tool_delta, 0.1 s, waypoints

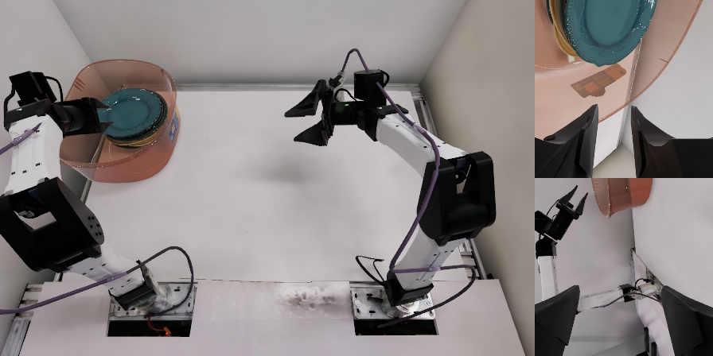R 69 607 495, -91 32 25, 31 95 -11, 82. L -431 619 536, -9 73 67, -11 -68 73, 30. Camera 854, 0 87 49, 100 0 0

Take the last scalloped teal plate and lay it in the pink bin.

done
